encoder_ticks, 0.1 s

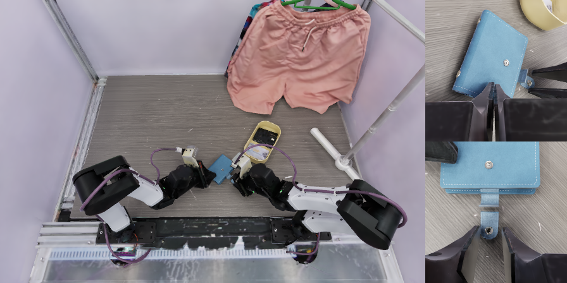R joints 50 67 10 20 2 1, 182 -95 19, 54 60 -59, 74 -67 0, 27. L joints -57 95 18 52 -13 -45, 208 0 33, 66 -63 -41, -34 -73 59, 0. Camera -175 -11 949, 50 1 -87, -1 -100 -2
2612,2805,2167,2271,2070,2063,27,1397,3124,2252,2639,1904,1532,0

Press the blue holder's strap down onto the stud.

2615,2806,2170,2269,2076,2068,13,1398,3126,2252,2624,1906,1532,0
